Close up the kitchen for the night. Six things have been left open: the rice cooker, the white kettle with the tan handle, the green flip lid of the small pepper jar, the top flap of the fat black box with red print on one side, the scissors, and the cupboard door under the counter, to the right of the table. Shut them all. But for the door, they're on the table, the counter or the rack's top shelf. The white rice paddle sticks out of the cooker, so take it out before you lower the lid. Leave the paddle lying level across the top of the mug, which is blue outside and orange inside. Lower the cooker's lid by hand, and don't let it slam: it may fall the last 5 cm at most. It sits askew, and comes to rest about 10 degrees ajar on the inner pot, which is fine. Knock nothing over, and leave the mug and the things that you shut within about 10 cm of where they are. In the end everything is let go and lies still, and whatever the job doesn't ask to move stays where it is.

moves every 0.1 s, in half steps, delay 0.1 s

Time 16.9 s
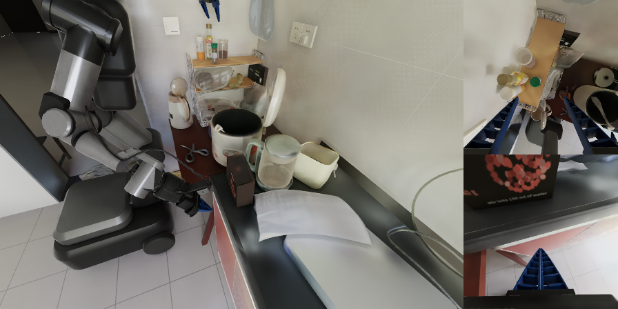C541 R483660350567574508511500401000e384575367 L475528555523593529565508424089e396465532

R480406490e450458474
R490442494
R495482496
hold
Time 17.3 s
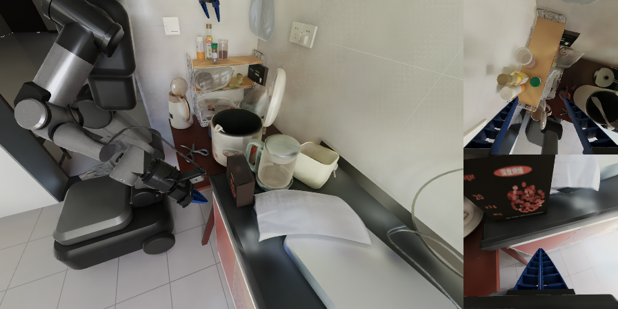C541 R481646348567574507511500401000e376569363 L475528555523593529565508424089e396465532

hold
hold
R493498529497486503525
R488494560492472505525
R490494548494476504518
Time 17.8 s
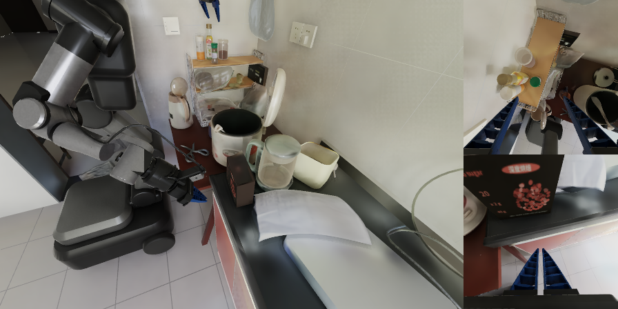C541 R479646352565575510517498401014e375568363 L475528555523593529565508424089e396465532

R490494548493476506529
R486494559491470507526
R491494550494478504515
R488496547494478504528
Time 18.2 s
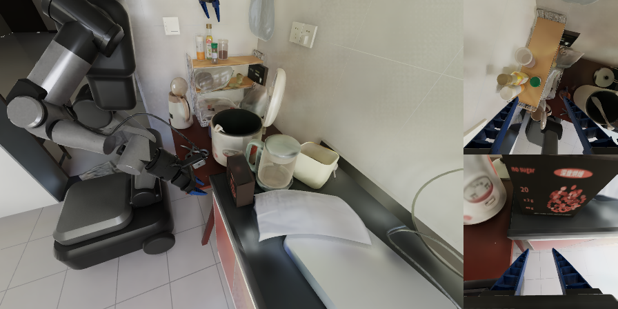C541 R477645363560578517535494407049e375566361 L475528555523593529565508424089e396465532

R483494560491470507526
R490494548494478504515
R490496548494478504518
R483498560489470506516
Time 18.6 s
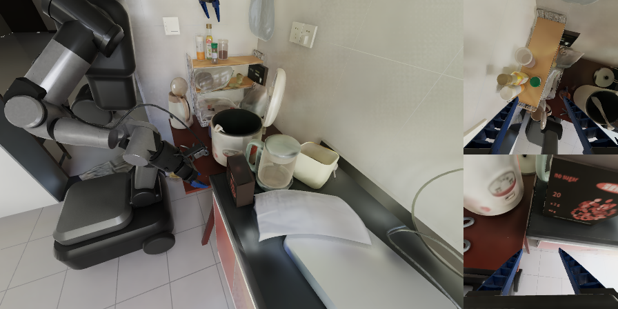C541 R475644373553582523550491414078e375565360 L475528555523593529565508424089e396465532

R490496550494478504509
R491494550494478504500
R485496561491470507500
R491494550494478504500
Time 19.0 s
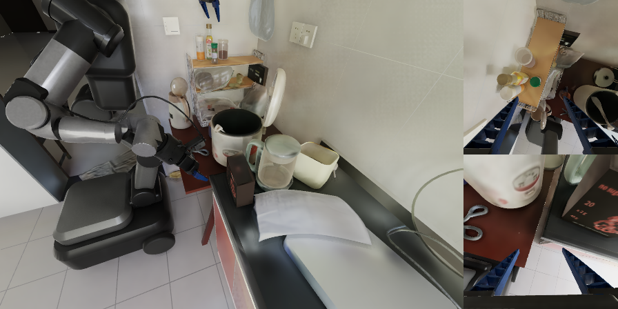C541 R471644383545586526565489425089e377565358 L475528555523593529565508424089e396465532

R490496548494478504500
R483500560492470505500
R491496550495478502500
R490498548494478504500
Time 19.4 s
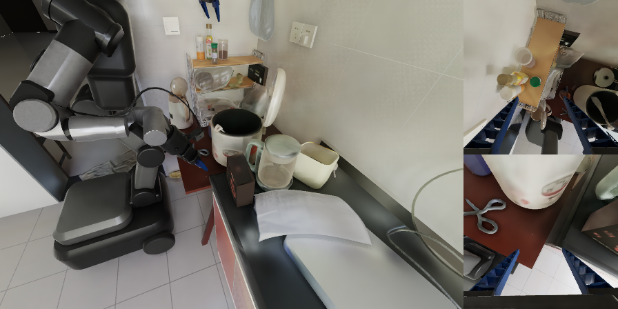C541 R468643393537588529578488438089e381566357 L475528555523593529565508424089e396465532

R483500560491470507500
R491498550494478504500
R491498550495478502500
R482502559492470505500
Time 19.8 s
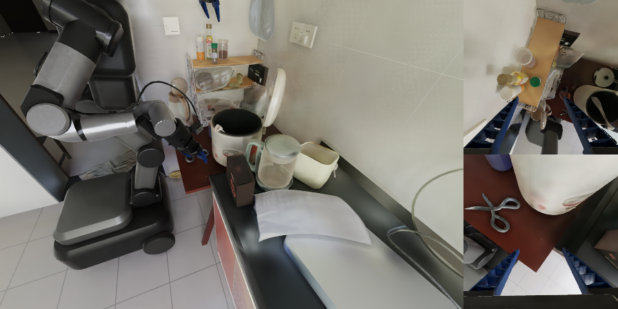C541 R465644403528591529587488452089e387568357 L475528555523593529565508424089e396465532

R489498551495476502500
R490500550495476502500
R482504559492470505500
R489500551494478504500
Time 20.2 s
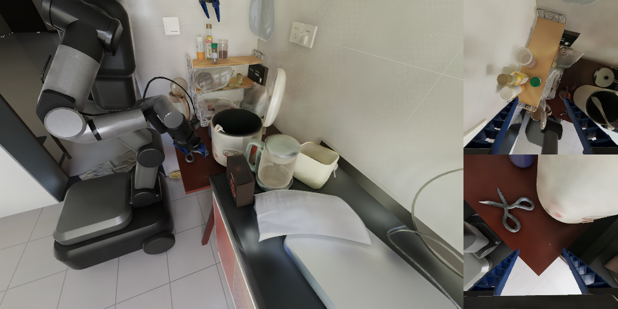C541 R461645412519594528594490469089e393571358 L475528555523593529565508424089e396465532

R489500551495476502500
R482506559490470503500e567508504
R488504549495478502500e563500497
R487504546493476502500
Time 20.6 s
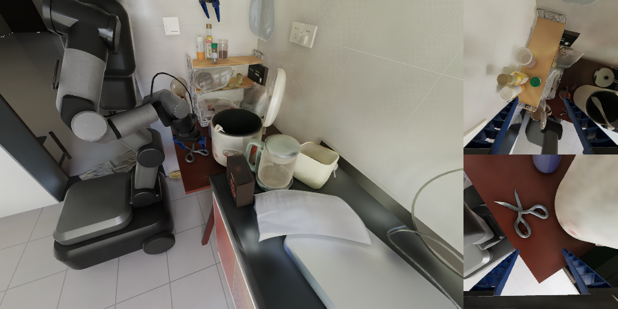C541 R458645423512596527599491486089e403574360 L475528555523593529565508424089e396465532

R480508557490470505500
R485504550495476502500e560506517
R489506551496476500500e564500516
R481512555490468503500
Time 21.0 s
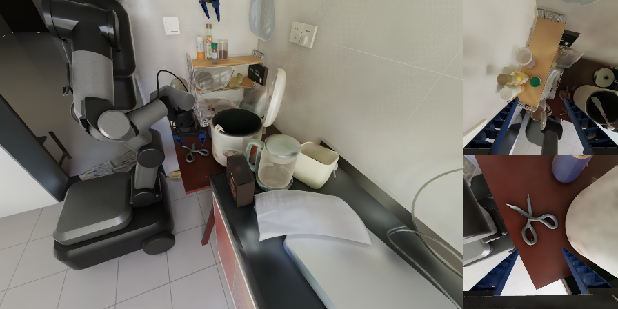C541 R454647432506597523600493503089e414576364 L475528555523593529565508424089e396465532

R486506548495476502500
R487508551496478500500
R478514556491470501500e568502547
R482508553495476502500e571492534
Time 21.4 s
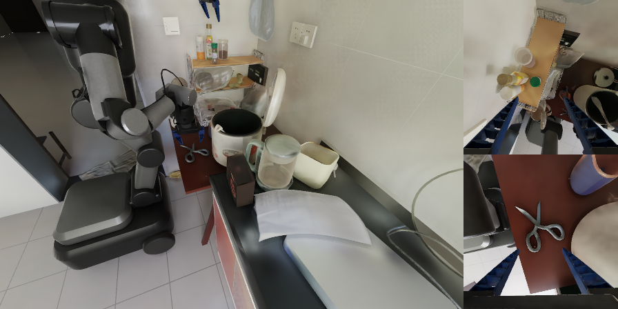C541 R450649442500598518598496522089e423578371 L475528555523593529565508424089e396465532

R492508544494476498500
R487514546494476500500
R479512550496476500500e545498550
R491506529497486501500e546486524
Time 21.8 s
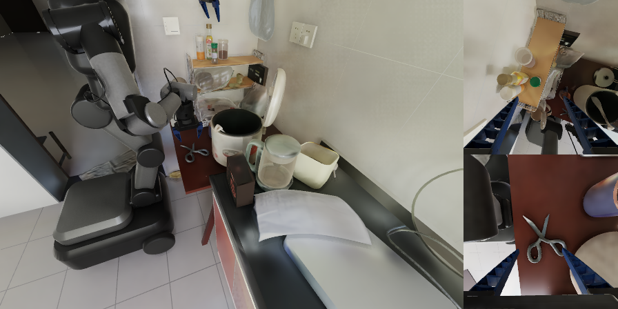C541 R446652451496599513592498538089e433578379 L475528555523593529565508424089e396465532

R497506520498488499500
R497508520496488499500
R490508526498488499500e534488528
R494504521498490499500e540480524
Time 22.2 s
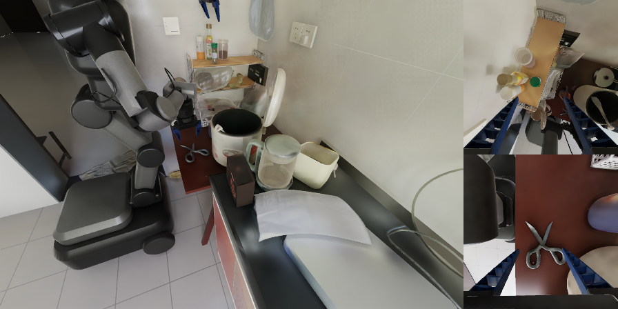C541 R444653456495599511589500546089e439577385 L475528555523593529565508424089e396465532

R501504513499490497500
R499504513498494499500
R495504513500494500500e527484519
R497502514500494500500e536478518
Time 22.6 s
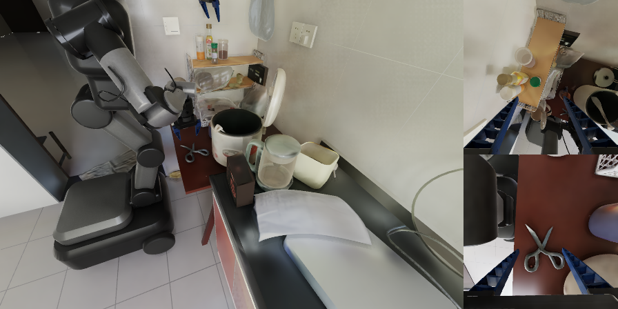C541 R443654459494599510586500550089e443575389 L475528555523593529565508424089e396465532

R503502510498494499500
R501502509498496499500
R499502508
Re514490508
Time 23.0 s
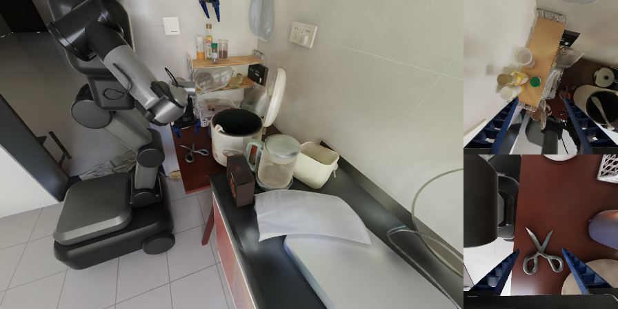C541 R442655461494599509585500553089e448572391 L475528555523593529565508424089e396465532

Re514488503
R504498500
hold
hold
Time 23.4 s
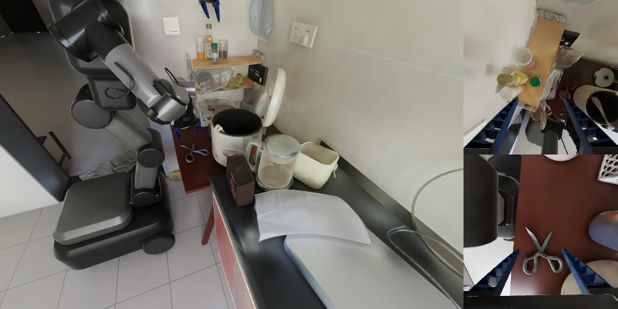C541 R442655461494599508585500553089e449572392 L475528555523593529565508424089e396465532

hold
R495528507
R491558514
R489548506
R490546505500498500500
R492558510e491510524
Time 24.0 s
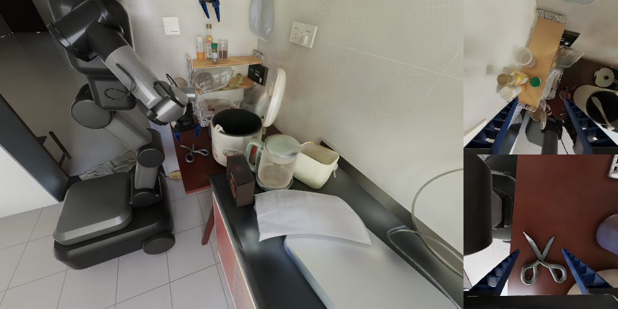C541 R441663463494599509585500553090e446574395 L475528555523593529565508424089e396465532

R488558504e491510524
R497544501
R502522501498498499460
R499508497498500499460
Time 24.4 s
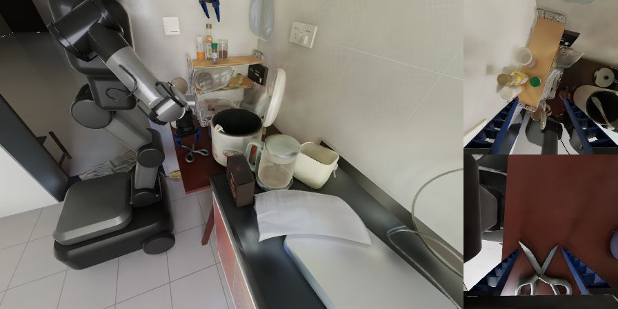C541 R440673464495599509584500554083e445576398 L475528555523593529565508424089e396465532

R497502501500500500460
R498500499500500500460
R498500499500500500461
R498500499500500500476
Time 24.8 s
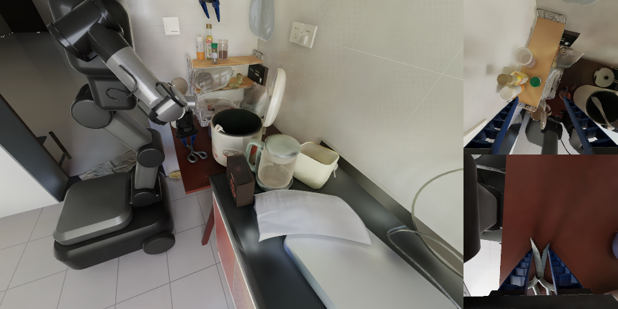C541 R440673464495599509584500554023e444576399 L475528555523593529565508424089e396465532

R498502499500500500493
R498500499
R500500500
hold
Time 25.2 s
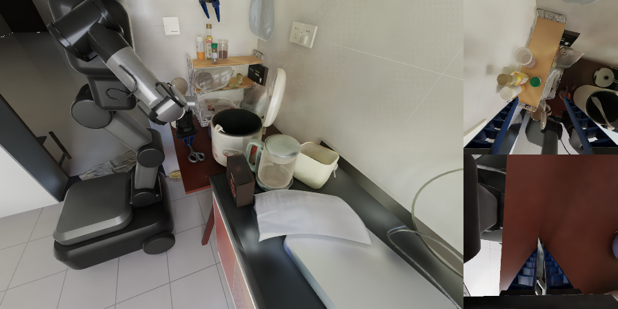C541 R440673464495599509584500554012e444576399 L475528555523593529565508424089e396465532

R500500500500500500526
R501500498500500500526
R500500500500500500517
hold
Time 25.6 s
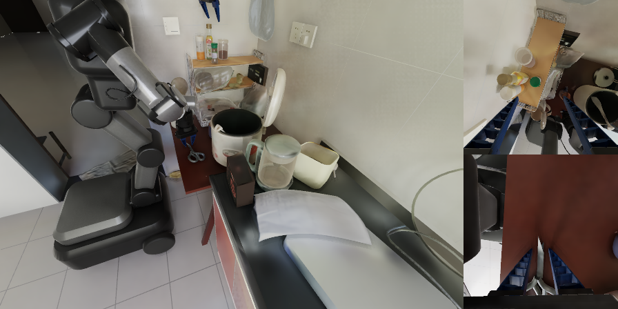C541 R440673464495599509584500554034e444576399 L475528555523593529565508424089e396465532

hold
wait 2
R505452493
R507406488
R516382491
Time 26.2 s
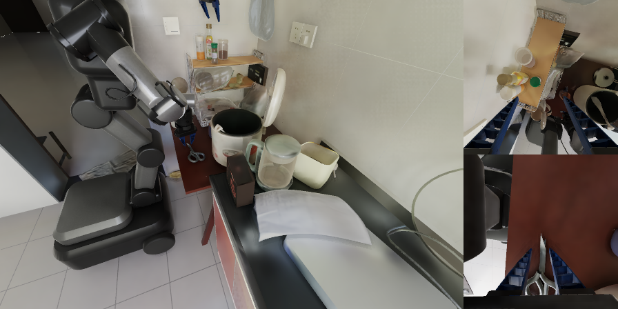C541 R440667463494599508584501554035e446574397 L475528555523593529565508424089e396465532

R516380491
R512428496
R508476501e520482499
Re512488502
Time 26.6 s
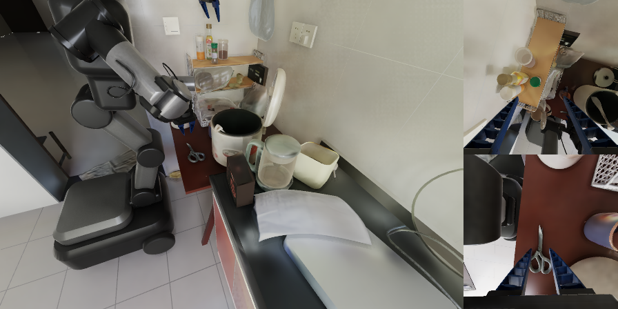C541 R442650461494599509584500554035e452568392 L475528555523593529565508424089e396465532

R504498501
hold
hold
hold
R497460529510500508476
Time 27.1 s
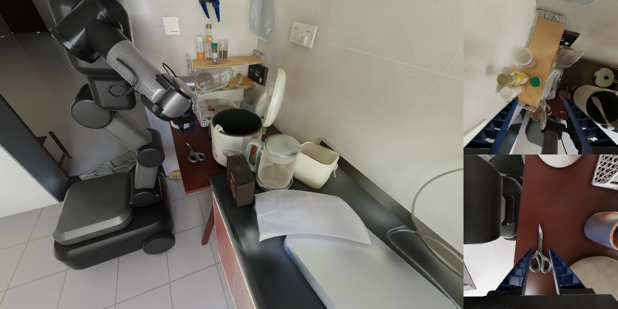C541 R442650461495599509584500554035e454567392 L475528555523593529565508424089e396465532

R491422557522500515476
R497404574529500513474
R497406569527500514486e534458500
R496406571528502515500e536454505
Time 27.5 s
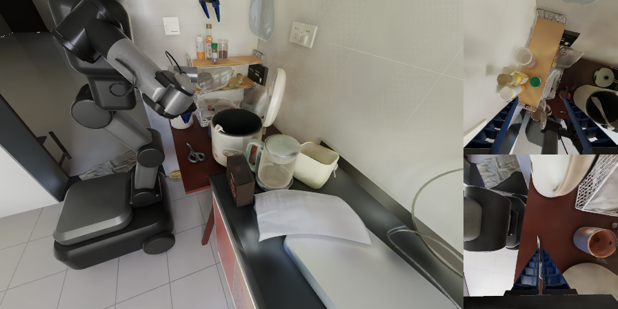C541 R439635472484596523584501554002e456564392 L475528555523593529565508424089e396465532

R501404571527502513500
R496406567527500514500
R497404569527500514500
R497406569527502514500
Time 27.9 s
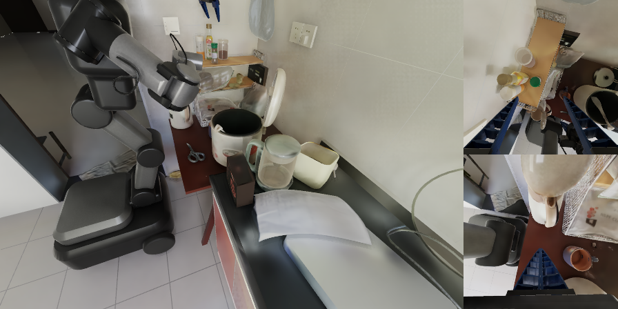C541 R437616486474588541584501553000e461557393 L475528555523593529565508424089e396465532

R494404573528502515500
R492406572528502517500
R494406571528500517500
R499444542516500508500
